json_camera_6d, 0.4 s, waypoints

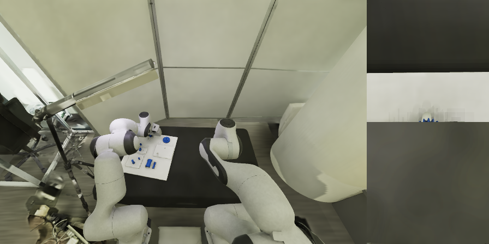R 198 186 910, 0 65 76, 100 -4 3, 78. L -280 114 1334, 0 59 81, 98 16 -11, 20. Camera 1116, 0 -66 -75
{"right": {"position": [0.198, 0.186, 0.910], "rotation": [-0.046, -0.761, 0.647, 0.999, -0.037, 0.027], "gripper": 0.078}, "left": {"position": [-0.280, 0.114, 1.334], "rotation": [0.195, -0.790, 0.581, 0.981, 0.157, -0.115], "gripper": 0.020}}

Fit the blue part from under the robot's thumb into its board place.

{"right": {"position": [0.198, 0.186, 0.910], "rotation": [-0.046, -0.761, 0.647, 0.999, -0.037, 0.027], "gripper": 0.078}, "left": {"position": [-0.281, 0.113, 1.336], "rotation": [0.190, -0.795, 0.576, 0.982, 0.149, -0.118], "gripper": 0.002}}
